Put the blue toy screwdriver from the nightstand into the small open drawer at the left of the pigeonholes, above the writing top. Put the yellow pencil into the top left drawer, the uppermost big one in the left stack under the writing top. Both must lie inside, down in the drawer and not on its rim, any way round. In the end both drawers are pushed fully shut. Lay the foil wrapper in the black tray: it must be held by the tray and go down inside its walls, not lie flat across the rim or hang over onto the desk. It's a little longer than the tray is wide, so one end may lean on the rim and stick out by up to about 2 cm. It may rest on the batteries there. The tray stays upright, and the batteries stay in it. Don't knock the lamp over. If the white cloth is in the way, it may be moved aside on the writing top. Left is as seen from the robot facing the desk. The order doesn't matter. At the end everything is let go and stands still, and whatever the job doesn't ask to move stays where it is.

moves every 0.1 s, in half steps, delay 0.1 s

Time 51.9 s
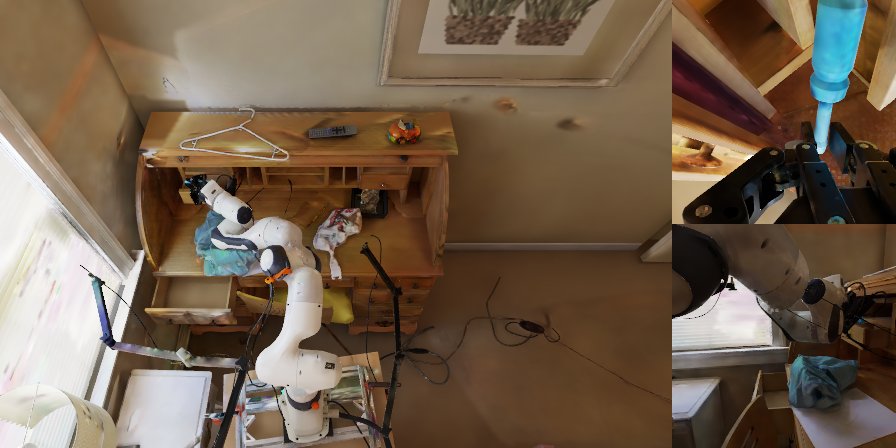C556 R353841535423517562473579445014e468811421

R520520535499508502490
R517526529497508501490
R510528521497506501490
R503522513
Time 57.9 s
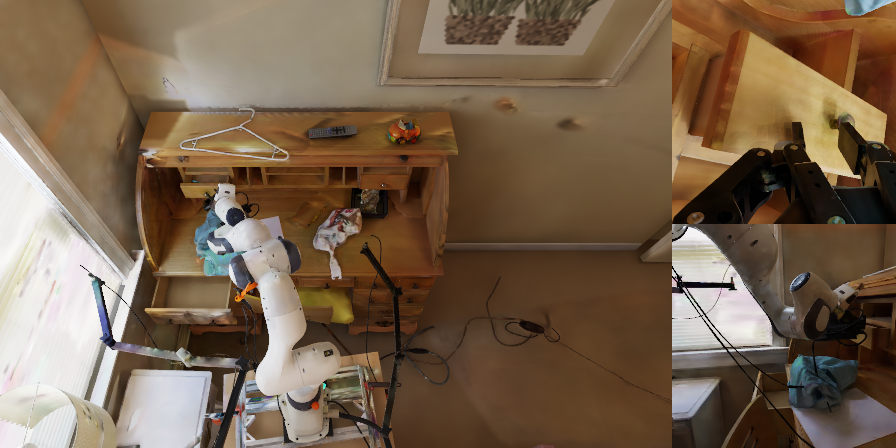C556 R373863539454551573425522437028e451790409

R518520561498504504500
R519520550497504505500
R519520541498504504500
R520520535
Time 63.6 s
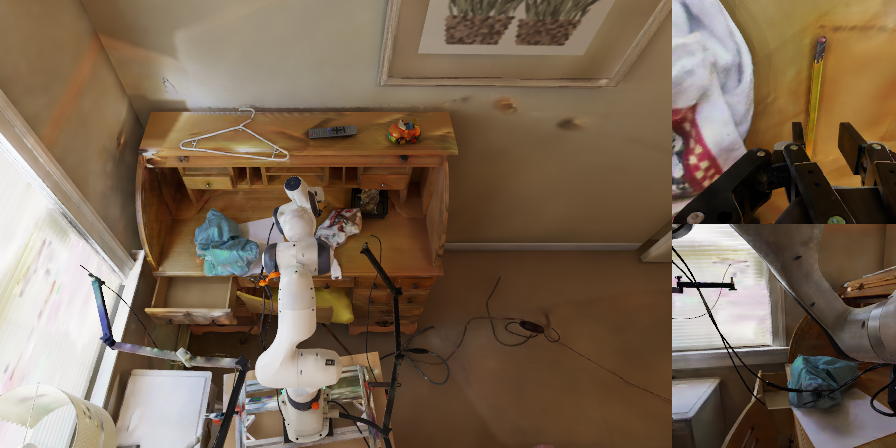C556 R481905539520594527420501559028e475794416

R510534521
R511536523
R511536523
R511536523
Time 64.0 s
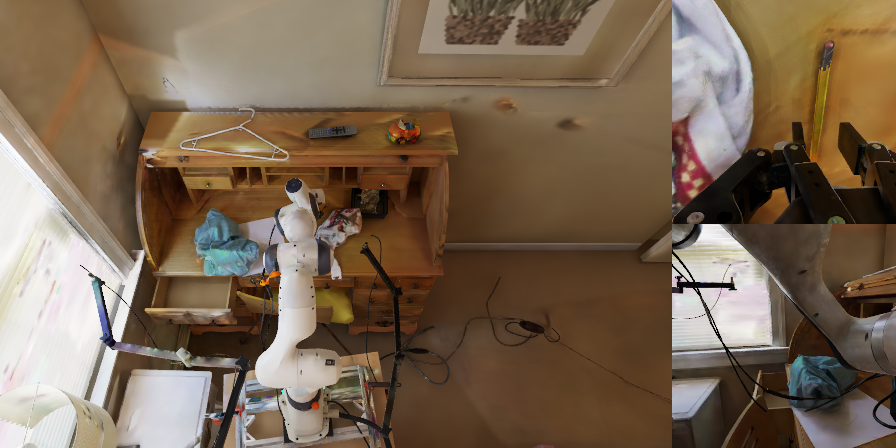C556 R482910540521594526420502559028e475798417

R510536521
R510534521
R509524518504496502500
R507512517504496502500
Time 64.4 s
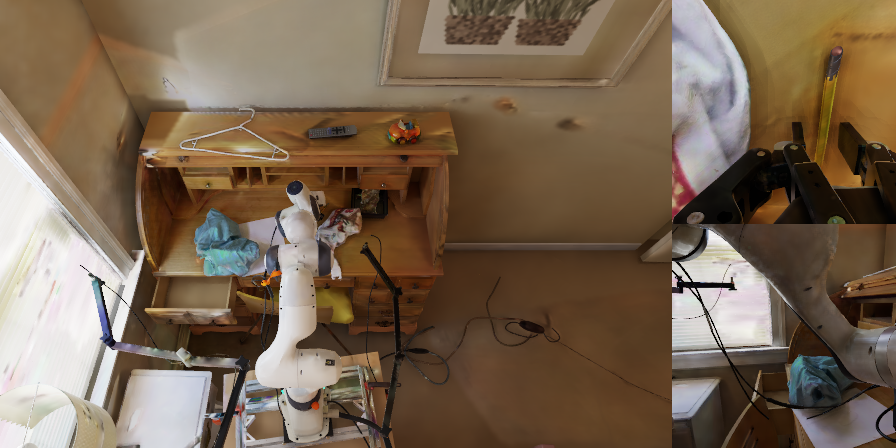C556 R483915541521594526420502559028e475801419

R504508513504496502500
R504508511
R504508511
R503508508
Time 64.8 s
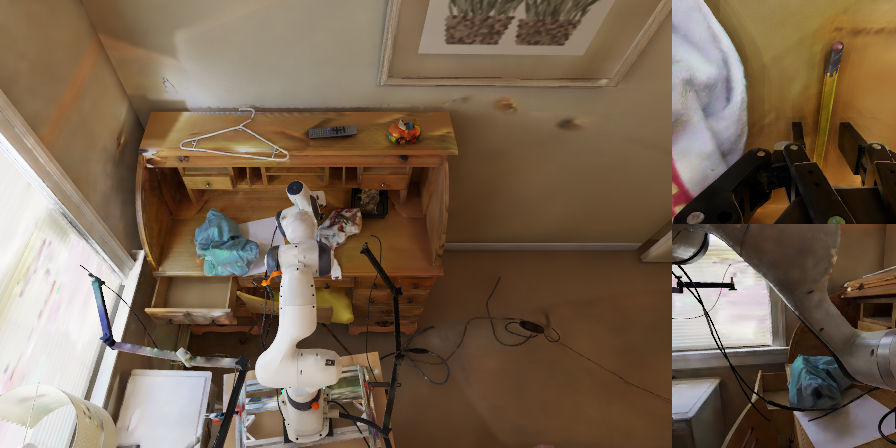C556 R483915542522594526419502559028e475802419

R503508508
R502508505
R499508502
R498508499
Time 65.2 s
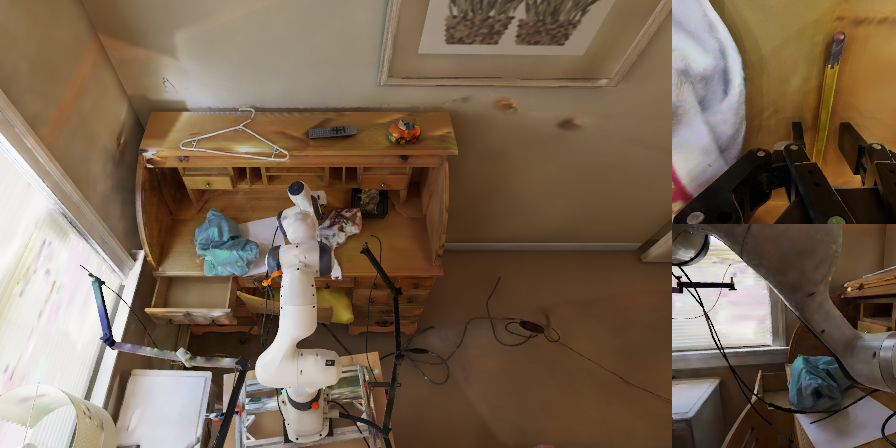C556 R484915543521594528419501559028e476803419

R496508498
R496508496
R496508496
R496508496
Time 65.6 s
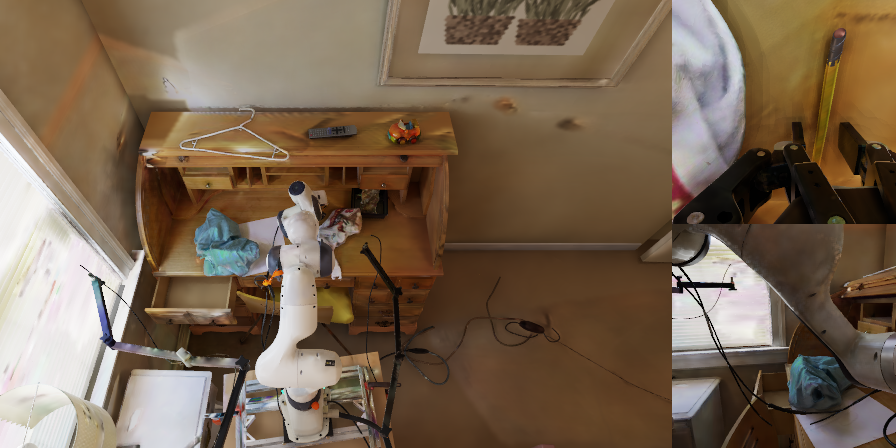C556 R484915543521594528419500558028e476803419

R496508496499500502472
R496508496499500502472
R496508494499500502474
R496508494497500501483
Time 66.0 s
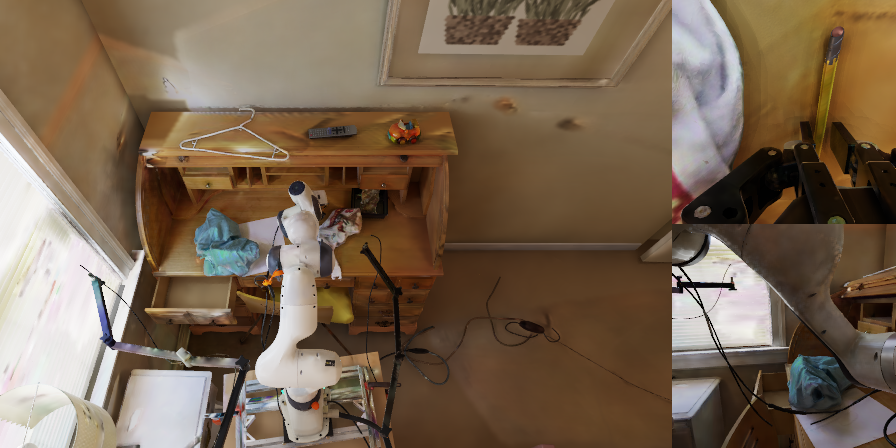C556 R484915544520594529419500558007e477803419

R495506493497500501493
R493504492497500501493
R493504492497500501493
R493504492
R493504492
R493504492
R493504492
R482474451490496502493
R473442408481494502493
R455424358472490502493
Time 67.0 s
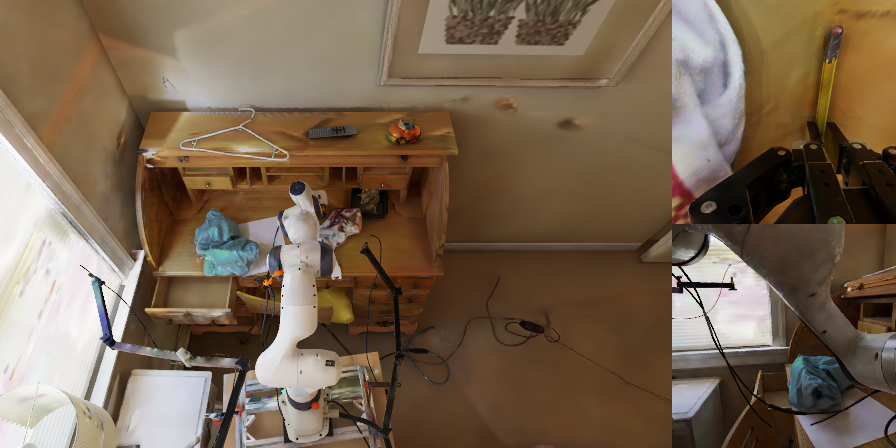C556 R484915543520594528418500557006e477802419

R445406317466488501494
R439398294465488498494
R436398281465488498494
R432406275468486497493
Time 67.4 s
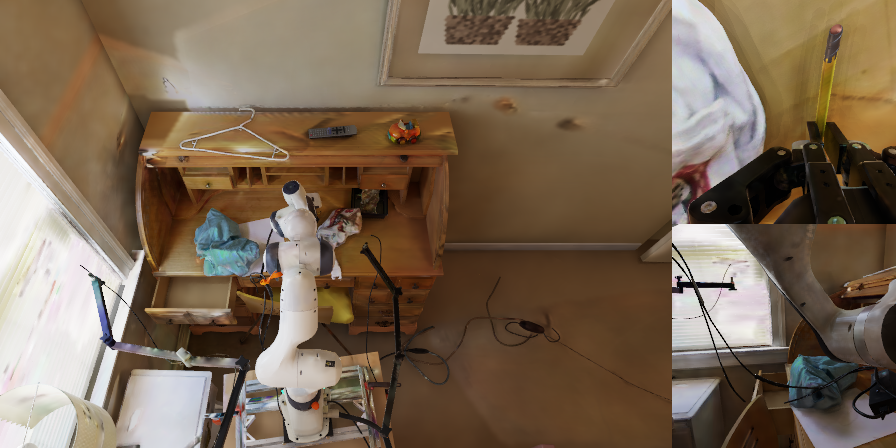C556 R473907523517597515414507551006e476786411

R431416274471486496494
R427426277476488495494
R425432280479488494493
R422436288482490491494
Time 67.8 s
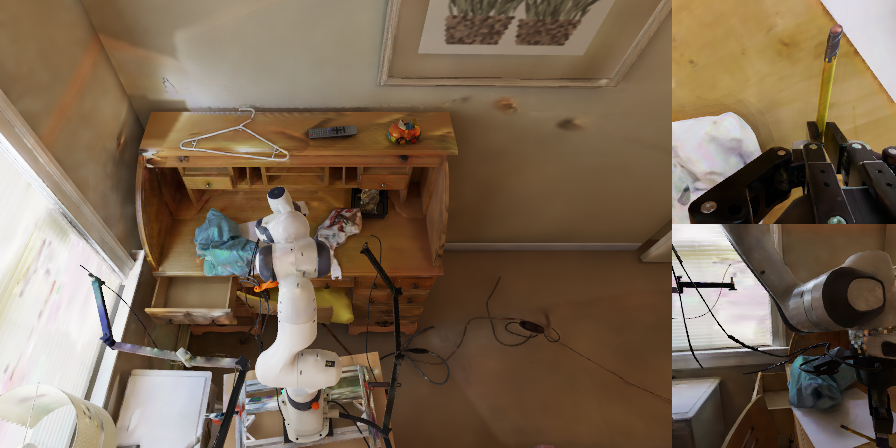C556 R459900498516599504410513542006e473770399

R417438292488492489494
R411442300492494489494
R407446307496494487494
R405450315500494487494
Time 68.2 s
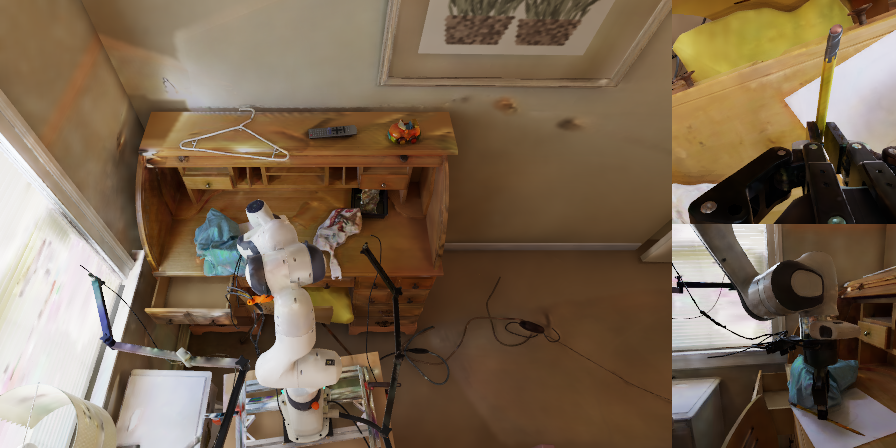C556 R442896474517598500407516533006e469760387

R403454323503494486494
R403460332505492485494
R402464343507490486494
R399472355509488487493
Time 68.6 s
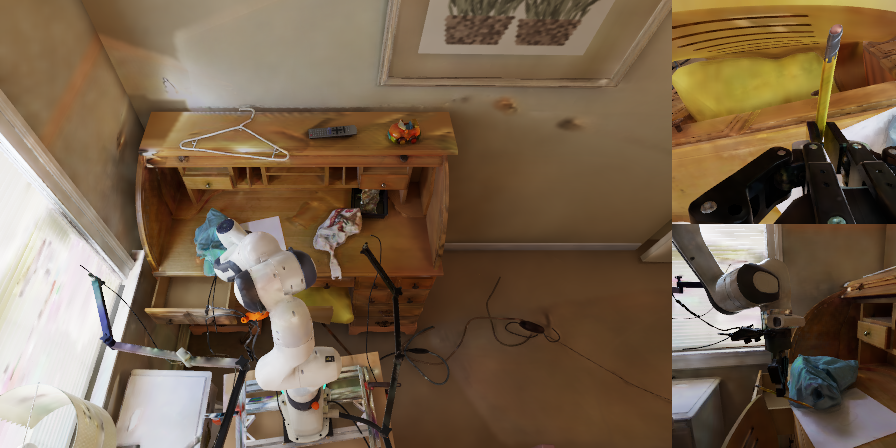C556 R423893454520598501405519526006e464755377

R395478366510484489493
R391486380509478491494
R388494394510474494494
R380506414508464497493
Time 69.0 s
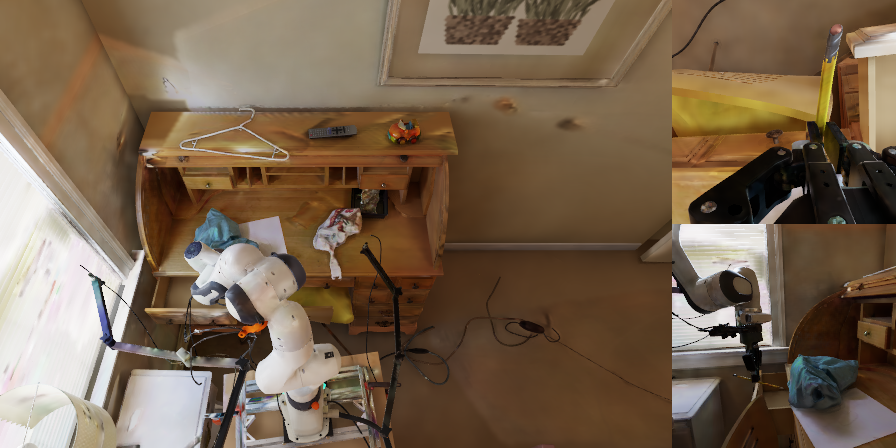C556 R399893434521598508403520512006e458754372

R370522430508454502494
R365540461505444507494
R363554482503436513494
R380564511501432516494
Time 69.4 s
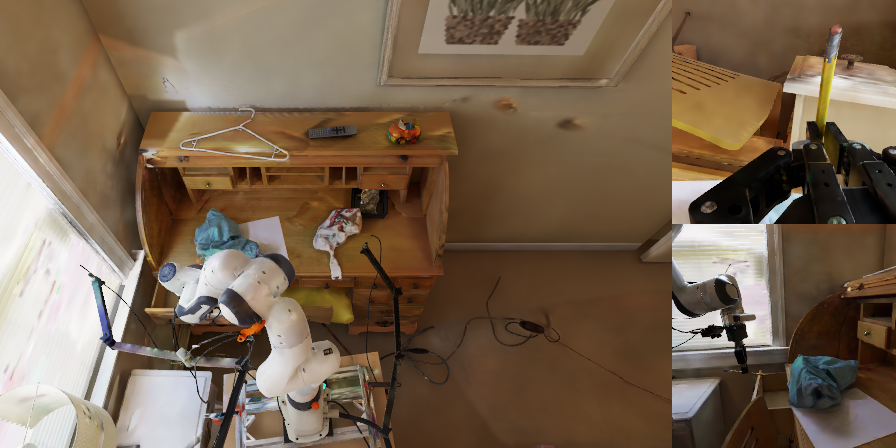C556 R377896424513598517403516483006e452757375

R392568531500426518494
R413568548503426520494
R425568559505424521494
R457548545504448513494
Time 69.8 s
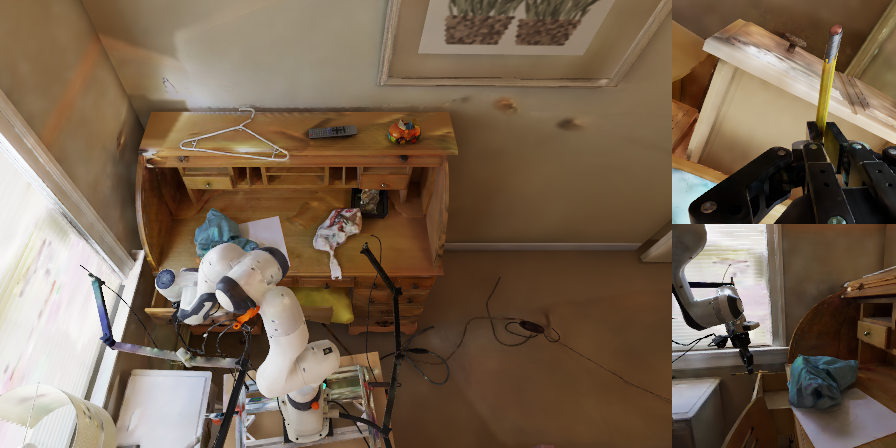C556 R362904428497598520413507452006e448764385

R481528529502470505494
R495508513502488501494
R500494504503494499494
R504488500
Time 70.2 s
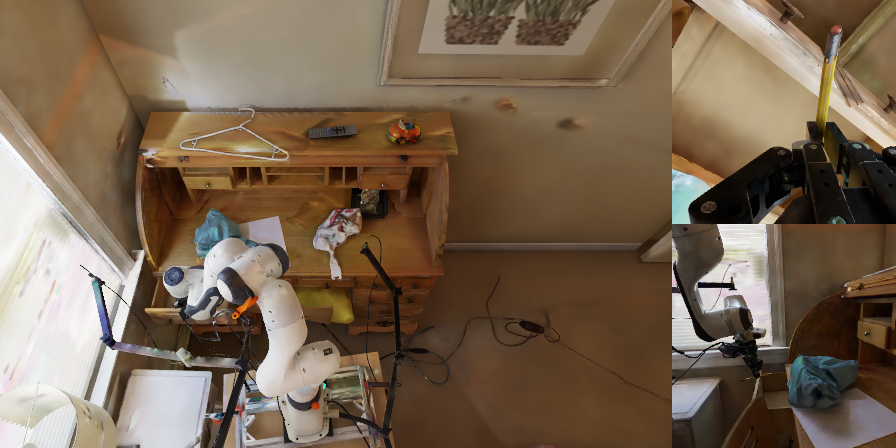C556 R358910433488598518422502437006e446771392

R508488497
R510490498
R510490498
R510490498
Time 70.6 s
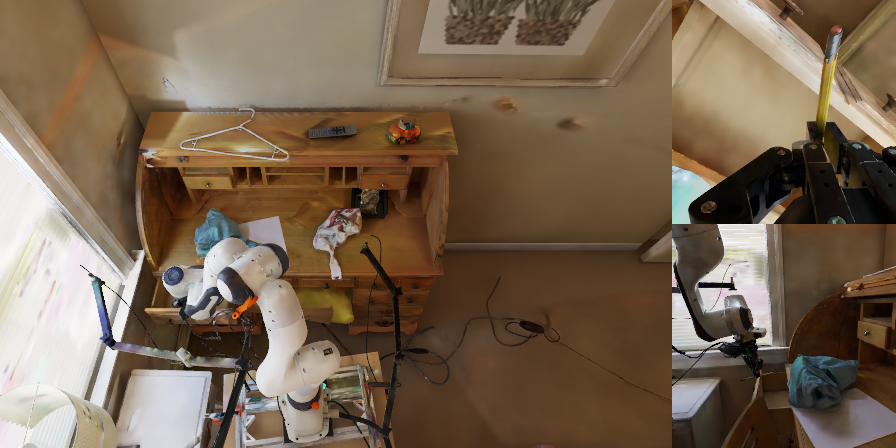C556 R357910433488598518423503437006e446771392

R511492496
R511494496
R511498496
R507500499
